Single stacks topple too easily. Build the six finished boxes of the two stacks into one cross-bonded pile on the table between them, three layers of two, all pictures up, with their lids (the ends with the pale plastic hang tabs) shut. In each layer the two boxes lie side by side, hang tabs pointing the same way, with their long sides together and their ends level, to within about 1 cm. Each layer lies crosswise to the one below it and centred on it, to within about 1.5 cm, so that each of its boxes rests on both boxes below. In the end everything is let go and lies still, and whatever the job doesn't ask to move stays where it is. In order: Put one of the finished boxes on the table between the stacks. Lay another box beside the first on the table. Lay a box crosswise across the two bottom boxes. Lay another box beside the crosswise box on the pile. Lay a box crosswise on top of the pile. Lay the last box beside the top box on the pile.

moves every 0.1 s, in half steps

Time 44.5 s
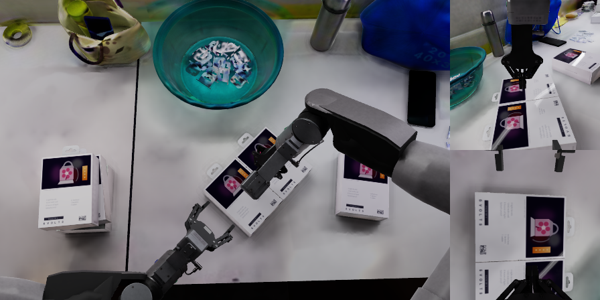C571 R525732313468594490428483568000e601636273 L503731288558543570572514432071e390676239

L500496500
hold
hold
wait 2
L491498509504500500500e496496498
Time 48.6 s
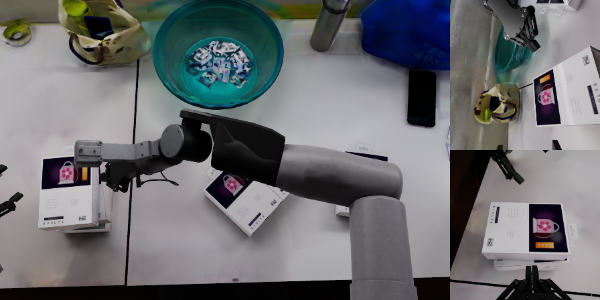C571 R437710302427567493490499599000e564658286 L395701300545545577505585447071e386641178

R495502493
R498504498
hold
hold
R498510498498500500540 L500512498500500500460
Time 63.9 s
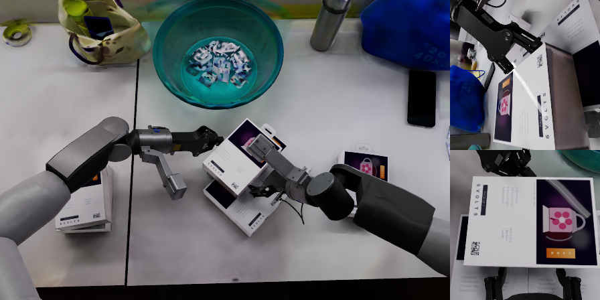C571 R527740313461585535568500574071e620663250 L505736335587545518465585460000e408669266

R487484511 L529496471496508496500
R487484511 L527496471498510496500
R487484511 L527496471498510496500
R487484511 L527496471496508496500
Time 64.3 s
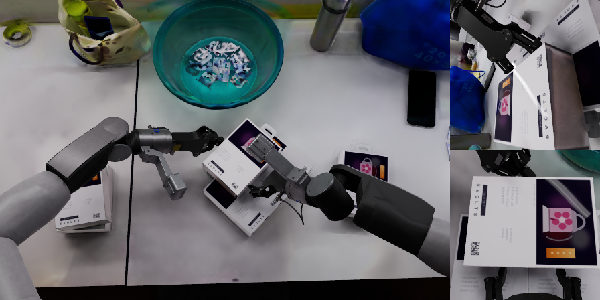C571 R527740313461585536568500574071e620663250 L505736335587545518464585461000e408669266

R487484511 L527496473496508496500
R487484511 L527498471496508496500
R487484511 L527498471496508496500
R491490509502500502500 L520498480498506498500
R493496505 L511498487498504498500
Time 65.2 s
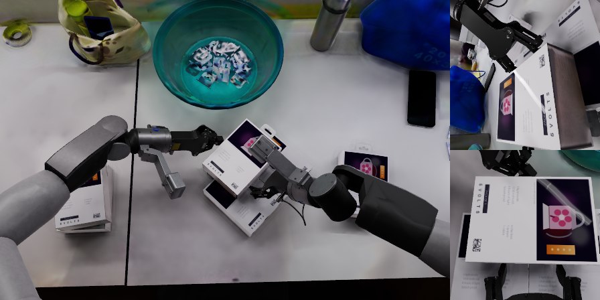C571 R528739312460585535567501574071e621662248 L504736335588545518465585460000e408668266

R515466488 L486462517
R513446491 L488444515
R508426499 L493424511
R508420501 L495416508
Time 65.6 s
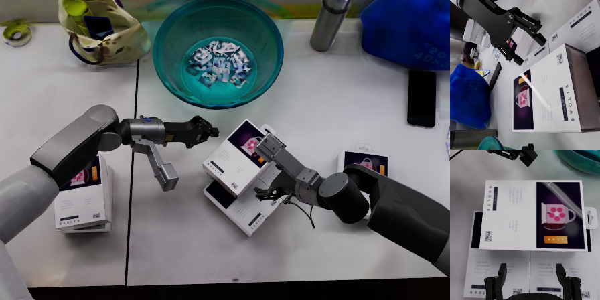C571 R530729309460585534567502574071e624658245 L501725337587545518464584459000e405664265

R504448504 L499432508
R503480506 L502454504
L502470500
L502470502
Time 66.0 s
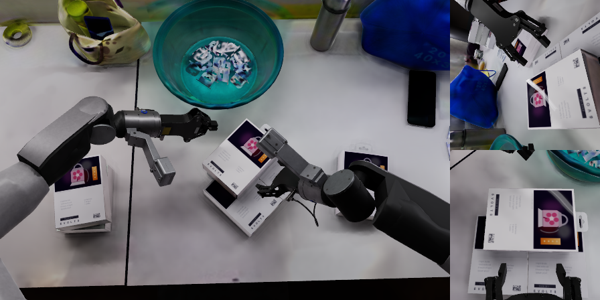C571 R531724310460585535567501574071e625656244 L501717338587545518464584460000e403659264

L504472502
L504474502
L502480502
L502480502
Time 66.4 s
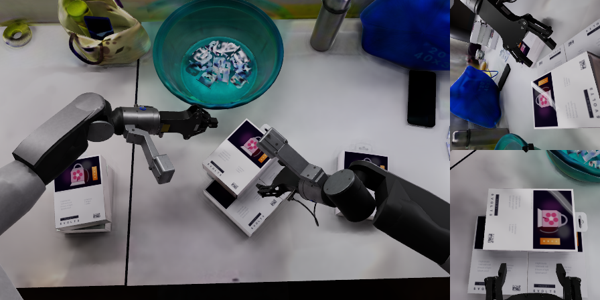C571 R531724310460585535567501574071e625656244 L501713338587545518464584460000e402658264

L502480502
L502480502
L502482502
Re499490506 L502484500
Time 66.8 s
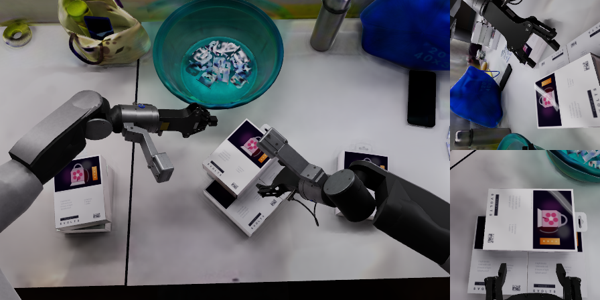C571 R531724310460585535567501574071e625656244 L501711338587545518464584460000e401657264

Re499490506 L502484500
L502486502
L504486502
L504486502
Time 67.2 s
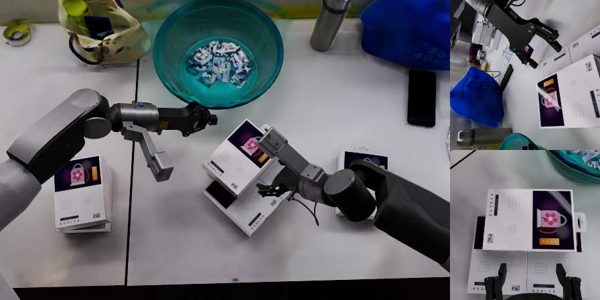C571 R531724310460585535567501574071e625655244 L501709338587545518464584460000e401656263

L502486502
L502486502
L502486500
L502484500
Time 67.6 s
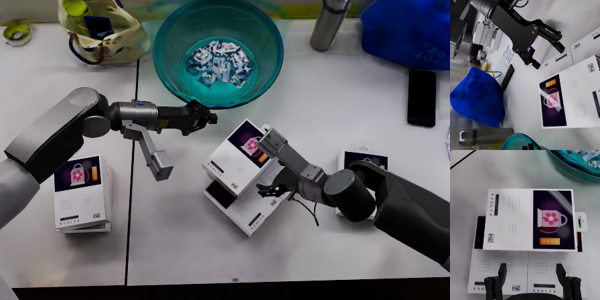C571 R531724310460585535567501574071e625655244 L501707338587545518464584460000e401655263

L502486502
L502486502
L502488500
L502490500
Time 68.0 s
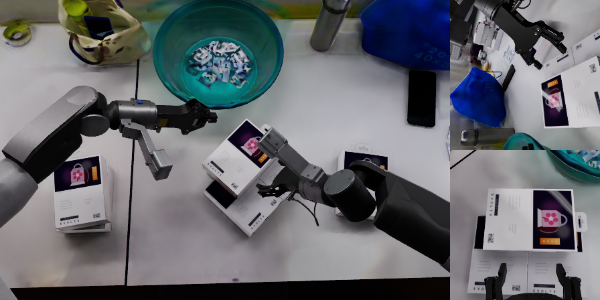C571 R531724310460585535567501574071e625655244 L501706338587545518464584460000e400655263

L504494502
L504494502
L502494502
L502496500
hold
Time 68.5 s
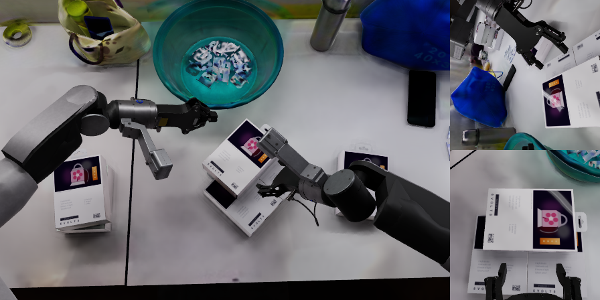C571 R531724310460585535567501574071e625655244 L501705338588545518465585460000e400654263

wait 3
R500500504e500500502
R502498516502504504500e500500502
R504496537505506509500e500498500
R512494556507506513500e502498496
R522490573510506515500e503496494
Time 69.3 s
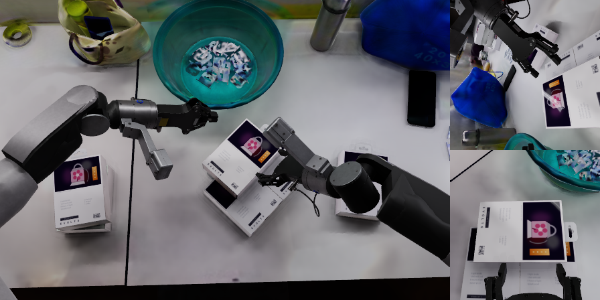C571 R531722318454580539569504572071e625655244 L501705338588545518465585460000e400654263

R533486584514508518500e505496492
R545484589516506518500e505494490
R557482588518500516500e505494490
R571480586523496512500e505494488
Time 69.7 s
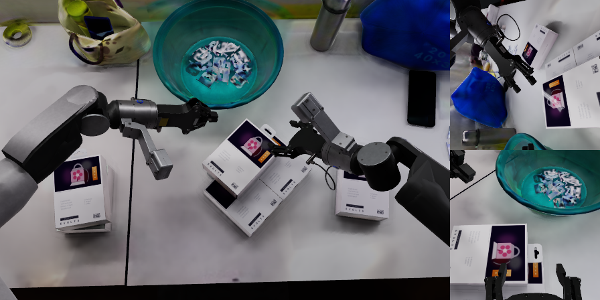C571 R539718335444567549568504573071e626654242 L501705338588545518465585460000e400654263

R583482575523492508500e505494488
R592488558524486503500e505494488
R602494541523482496500e505494486
R611506520519478492500e505494486
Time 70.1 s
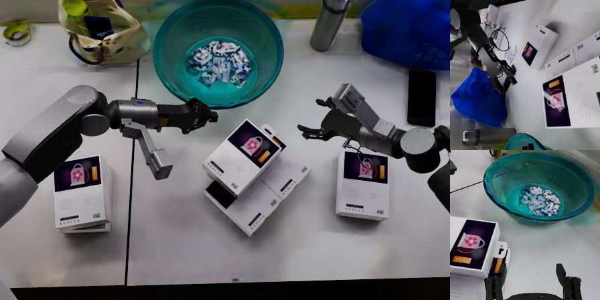C571 R556715345435557551557492582071e627652240 L501705338588545518465585460000e400654263

R617516498516474486500e505494486
R625530475510470479500e505494486
R629538457507468475500e505494486
R633546444501470472500e505496486
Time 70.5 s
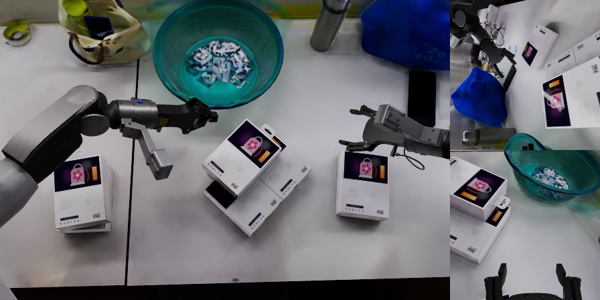C571 R580721337433564538533479592071e628651237 L501705338588545518465585460000e400654263

R632548431495472471500e505496486
R629548423491474471500e503496488
R621544422489476473500e503496490
R608534427488480477500e503496492
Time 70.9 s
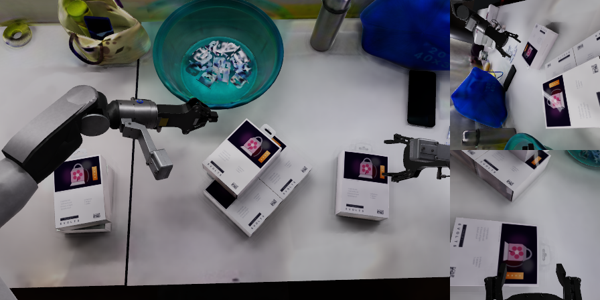C571 R604731321441578520509481598071e629651235 L501705338588545518465585460000e400654263

R591526437490486481500e503498492
R567518453492490485500e503498494
R541510472493494491500e500500498
R517504490e500500500
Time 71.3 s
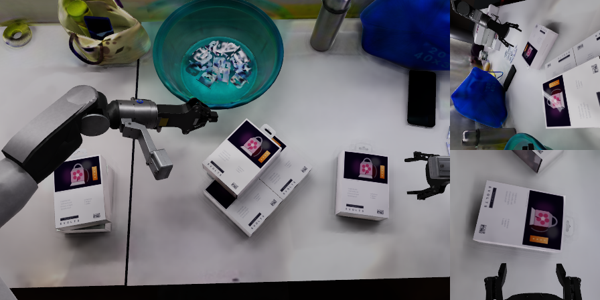C571 R616734312447584512501486599071e629650234 L501705338588545518465585460000e400654263

R504502498
R500504500
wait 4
L506502503e504502502
L521506506496496498500e511508509
L545514513494490495500e520516516
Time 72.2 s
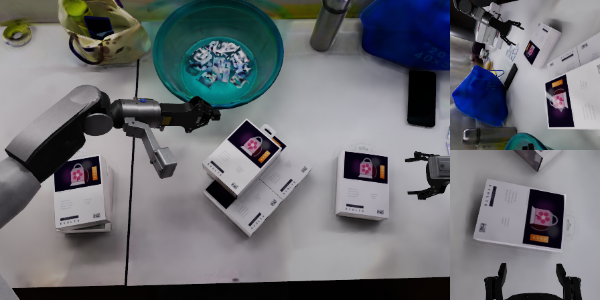C571 R616734312447584512501486599071e629650234 L504705340587544520467585459000e402655264

L567524513490488495500e532526523
L590530507486488495500e543534529
L604536505483484494500e551540530
L613542498479480494500e559546528
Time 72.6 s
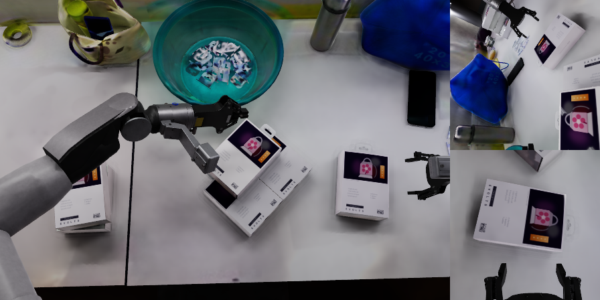C571 R616734312447584512501486599071e629650234 L521711343586544527476581447000e410662269

L620546487476480495500e566552525
L626548473472480495500e572556522
L627548459468482495500e577558516
L622550447466482496500e579558510
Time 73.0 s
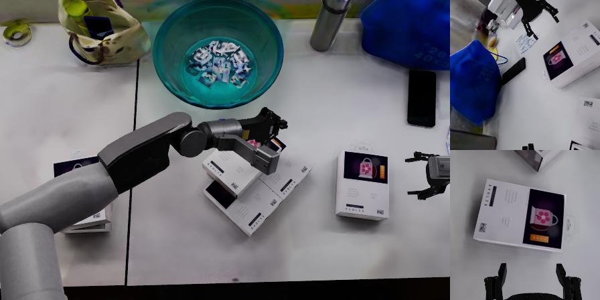C571 R616734312447584512501487599071e629650234 L545721339582548532488569429000e424672273

L615550438464482498500e580556502
L606546429464484500500e577552496
L595540422466486502500e573548492
L583534420468488503500e568542489
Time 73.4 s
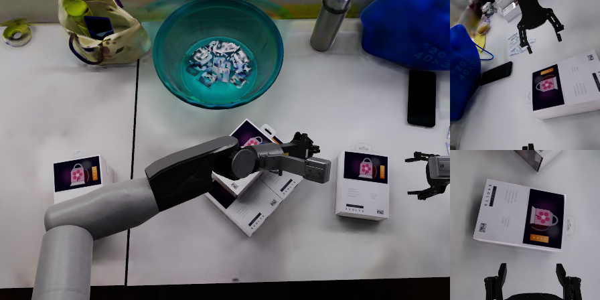C571 R616734312447584512501487599071e629650234 L564730326577557530497549413000e439682273

L573526421472492503500e560536486
L558520430476496503500e550528487
L542512444480498502500e537520490
L526508467488498501500e523512492
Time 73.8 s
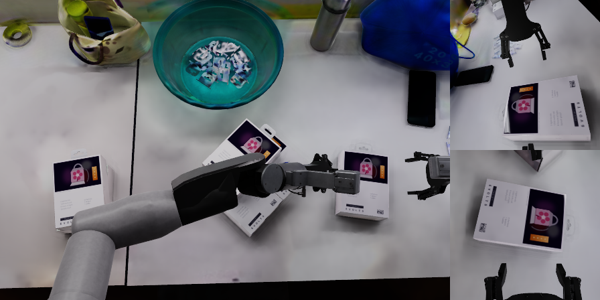C571 R616734312447584512501487599071e629650234 L574733314574563523499536407000e448687271

L512504485e510506497
L502504496
hold
L502504498
L502504498
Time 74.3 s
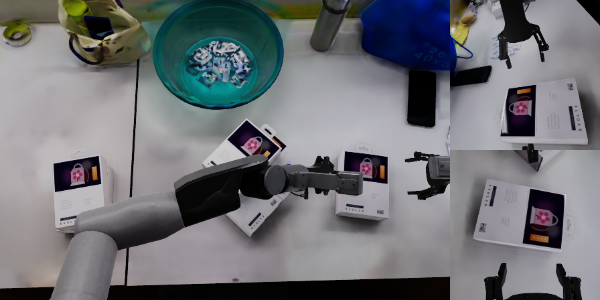C571 R616734312447584512501487599071e629650234 L575734314574563523500534406000e449687271

L502502496
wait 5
R495502489502510500500 L498502500500510500500
R492504479502520498500 L496504502500518500500
R493506467500522500500 L489506511502520502500
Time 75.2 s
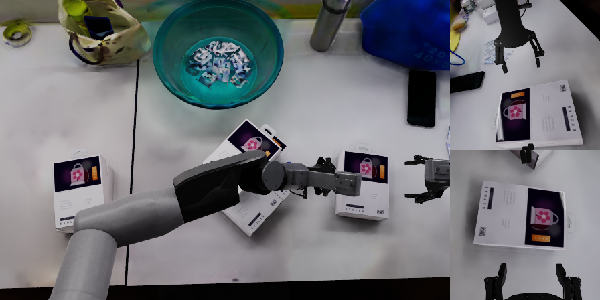C571 R616735310449584517510485598071e630650229 L575734312577562515491533406000e449686272

R492512481500512502500 L491516511502510502500
R493522491 L493526511
R492528497 L498532502
R492530499 L500534498
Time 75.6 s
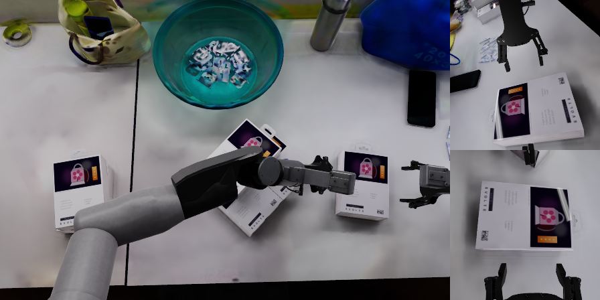C571 R614739309449584519513485598071e631649227 L575738313577563514489534407000e449686272

R494526499 L500530498
R492526499 L502530500
R492528501 L502532500
R490530499 L502534500
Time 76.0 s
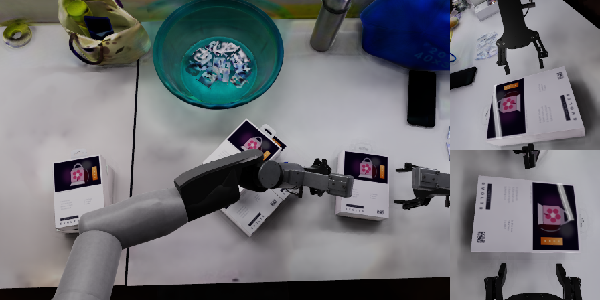C571 R613744309449584519513485598071e630650229 L575743313577563514489534407000e451687271

R492528499 L502532498
R490528499 L502530498
R486526501 L504530498
R488516499 L502522500
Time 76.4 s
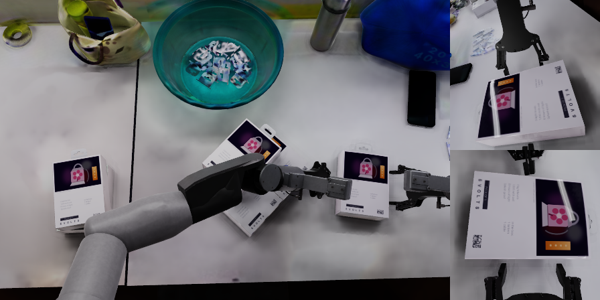C571 R611750309449584519513486598071e629652231 L576749313577563514489534407000e453689269

R490508499 L502512500
R488506501 L502506500
R488504501 L504506498
R490502501 L504504498
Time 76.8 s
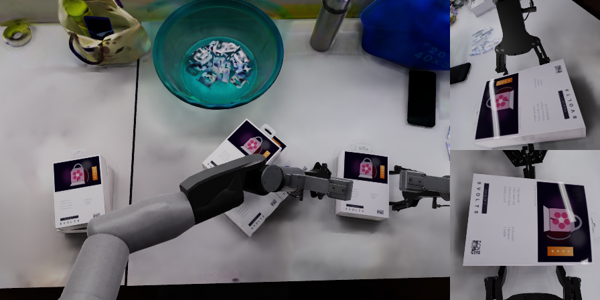C571 R609751309449584519513486598070e629652232 L577750313577563514489534407000e455689269

R486498503 L511498495500502500500
R479494504502498502500 L515494492500504498500
R483492504 L511496493
R477490506504496504500 L515492492
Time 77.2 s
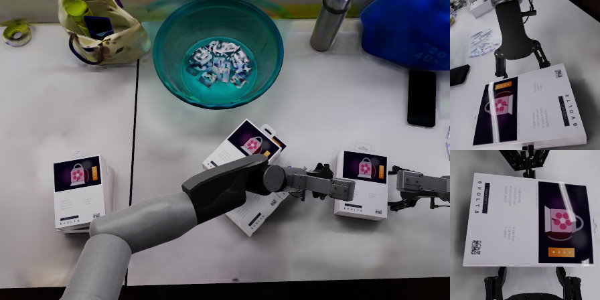C571 R609751309450584519513486598070e629652231 L578750313577563513488534407000e456689269

R469490507503496506500 L520488486500504496500
R469490507503496506500 L520486486
R469480507501496506500 L518478486
R469472507501494506500 L518470486
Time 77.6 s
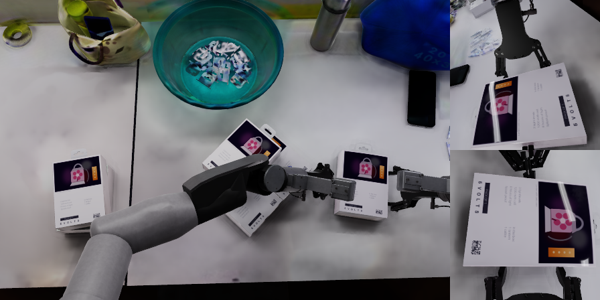C571 R609751309450585519514486598070e630652231 L578750313577563513488534407000e456689269

R469448509503494506500 L518444486
R471428509505496507500 L515424488
R471444511505496507500 L517440490501504494500
R471472511505494507500 L517468490501504494500
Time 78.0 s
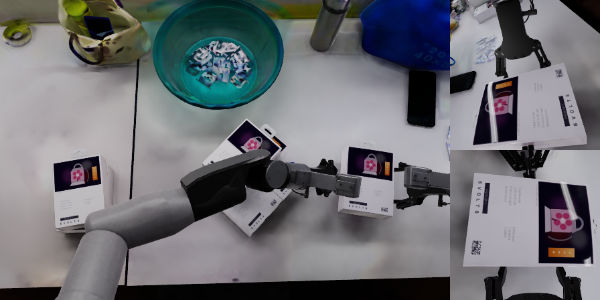C571 R609743309450584519514486598070e631650227 L579742313577563513488534407000e454687271

R469486509503494506500 L513484487
R469486509503494506500 L513484487
R469486509503494506500 L515484488
R469486509503494506500 L515484488
R469486509503494506500 L515484488
R469486509503494506500 L515484488
R465468506503496506500 L509466487500504498500
R461450504503498508500 L505448486
R458424502505500511500 L499420488502508500500
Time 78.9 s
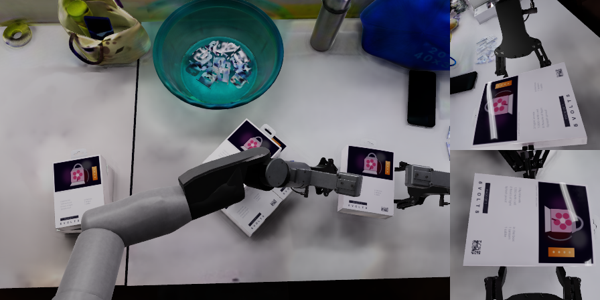C571 R607738308449584519515487598071e631649224 L577737312576564512487533407000e452684272

R452410499505500513500 L494408485502510502500
R446404498508504515500 L489402489504512504500
R442406494508508517500 L485406488505512509500
R444434494506506517500 L485434486505512507500
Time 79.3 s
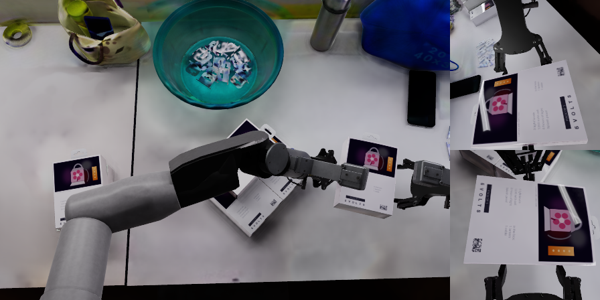C571 R602724306445580524522486597071e632647214 L572723312572569510480534408000e448676277

R448462497506504515500 L490460485504512504500
R447476492506504515500 L488480483502512504500
R447476490506504515500 L490482481501512506500
R449478491504504515500 L490482479501512506500
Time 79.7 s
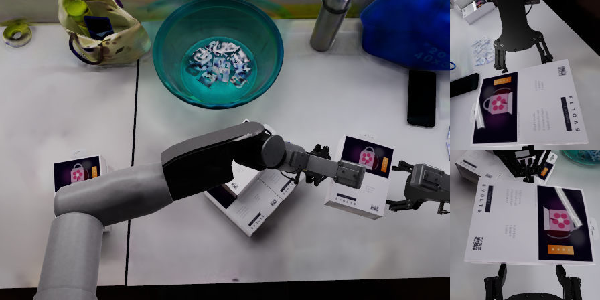C571 R596721304442576530529485595071e631646208 L567719313568573507474534409000e445671279

R456482493503500512500 L498482480502510502500
R456486493505500511500 L496488479502510502500
R451488491507502513500 L492492479504512504500
R447488488504504515500 L490494479503512506500
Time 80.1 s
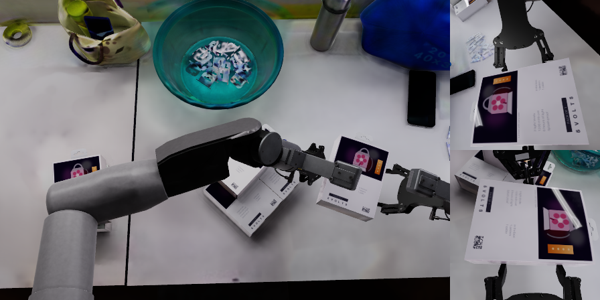C571 R592721302440572534534485593071e631646205 L563719312565576507469534411000e443668280

R447488488504504515500 L490494477503512506500
R447488490506504515500 L488492477503512506500
R451486491505502513500 L493492475502512504500
R453486491505502513500 L495494475502512504500
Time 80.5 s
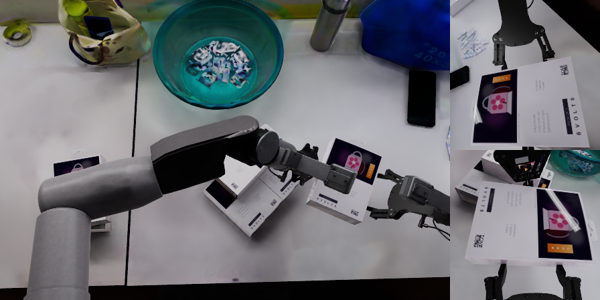C571 R587721300438568538540486591071e630645201 L558719312560580506464534413000e441665281

R451486491507504513500 L492494477502512504500
R449486491507504513500 L491494475502514504500
R447484490507504513500 L491494475504514504500
R449484491509504513500 L491496475503514506500
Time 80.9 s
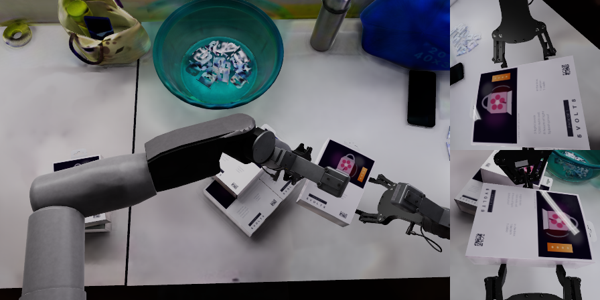C571 R581722298437564544546485588071e630645197 L554720312556583505458534416000e439662281

R455484491507502513500 L495496475502512504500
R452484493507502513500 L495494475502512504500
R450484493509504513500 L493494475502512504500
R449484491509504513500 L491496473502512504500
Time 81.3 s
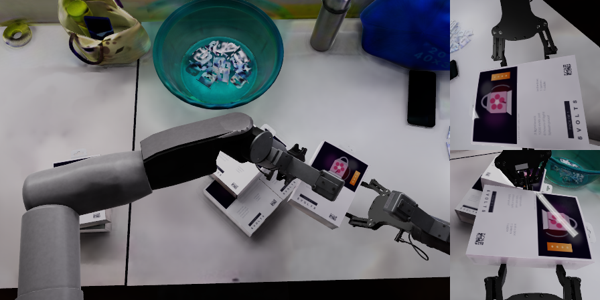C571 R577723296436559549551485585071e629644194 L550720312552585505453534419000e437659281

R449484491509504513500 L491498473504514504500
R449482491509504513500 L491498473504514504500
R454482493507502511500 L495496471502512504500
R454482493507502511500e500488504 L495496471500512504500
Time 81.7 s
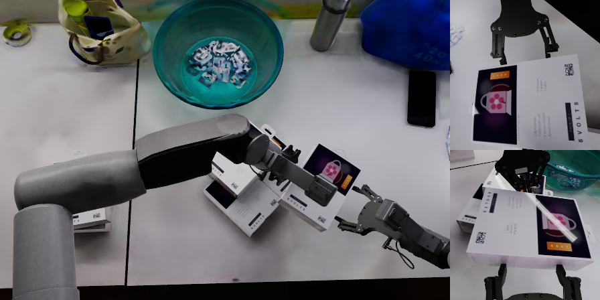C571 R571723294436555554556485581071e628643192 L545720311548587506448534422000e435656281

R452482493509502511500e501486506 L491496471502512504500
R449482491507502511500 L489498471502512504500
R448484493507502511500 L489500469502512504500
R448482493509502511500 L489500471502512504500
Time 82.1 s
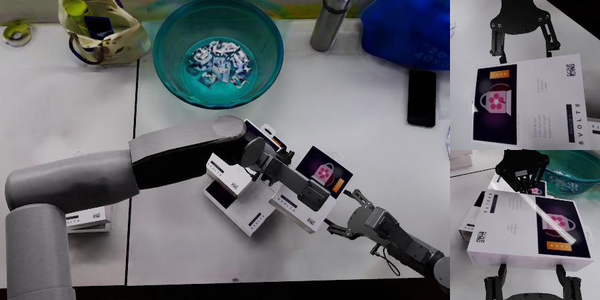C571 R566723292437551558561485578071e628641193 L541720311545589508444534425000e433654281

R456482493509502511500 L493498469500512502500
R454480495507500511500 L493498471500512502500
R452482495507500509500 L489500471500512502500
R450480495509502509500 L487500468500510502500
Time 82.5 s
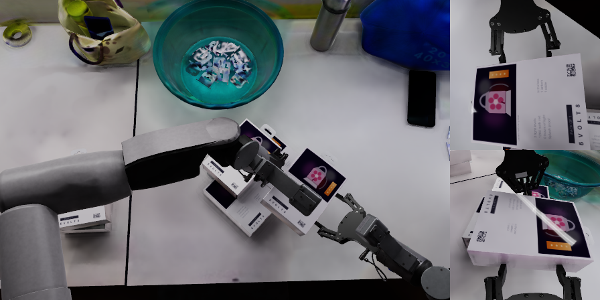C571 R562724291437548561563485576071e628641193 L537720310543590508441535427000e431653281

R448480493507502511500 L485502468500510502500
R448480495507500511500e506496523 L485502468500510504500
R456480497507500509500e505494525 L489502469500510504500e492484499
R468492499505498507500 L501512470498510500500
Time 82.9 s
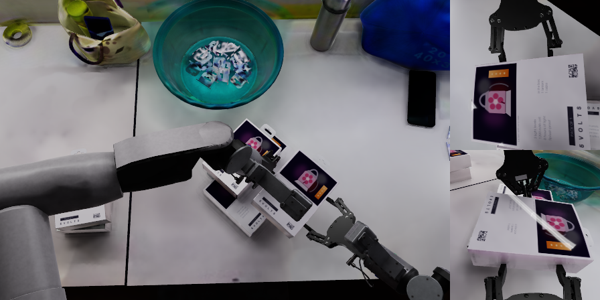C571 R556725289438545565567486573071e629641197 L532721309540591509438535429000e427651280

R477502504506496505500 L509522471496508498500
R479498504506496505500 L513518471494506497500
R479496506506496505500 L513520473494506499500
R481498506505496507500 L515522473496506498500
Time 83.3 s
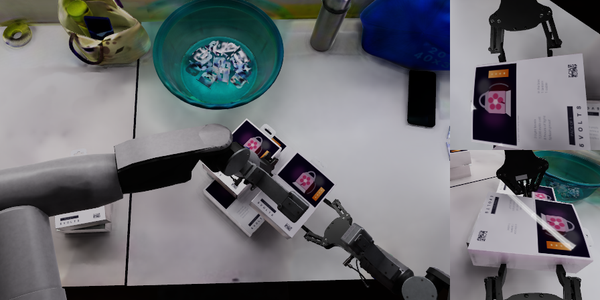C571 R556728289438544565566485573071e630642201 L532725309540591509438534429000e427652280

R481502506503496506500 L515524471496508498500
R481502504504498504500 L515522471496508498500
R481498506506498505500 L515520473496506498500
R481492506506496505500 L515514471494506497500
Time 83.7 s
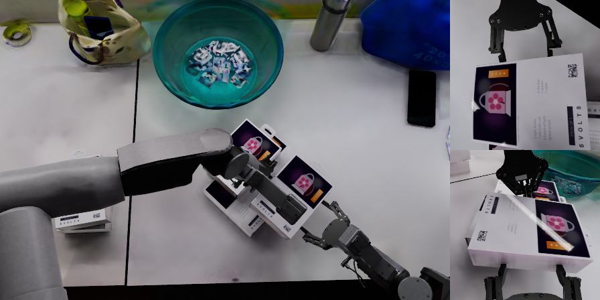C571 R556733289438545565566486573071e631644205 L532729309541591509438535429000e427654279

R481490508506496505500 L515512471494506497500
R481490508505498507500 L515514473496508498500
R481492506503498506500 L515514471496508500500
R483492506504496504500 L517512472496506500500
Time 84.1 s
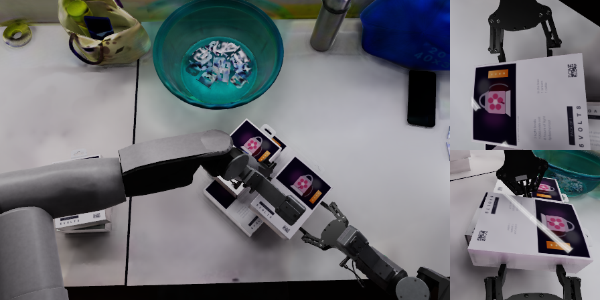C571 R555735289438545565566486573071e631645207 L532731309540591509438534430000e428655279

R483490508506496505500 L517512474496506498500
R481486508506498505500 L515512473496506498500
R481486508505498507500 L515510473494506497500
R481486508505496507500 L515508471494506497500
